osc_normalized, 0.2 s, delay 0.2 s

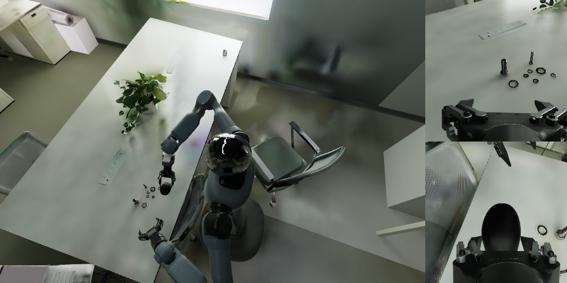R 385 34 158, -2 60 -80, 97 21 13, 66. L 398 271 158, 67 -36 -64, -53 -84 -8, 103. Camera -28 362 1448, 15 -49 -86, -96 -29 0

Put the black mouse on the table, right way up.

[-0.004, 0.002, 0.001, 0.000, 0.000, 0.000, 0.50, -0.037, -0.155, 0.078, 0.094, -0.008, -0.208, -1.00]
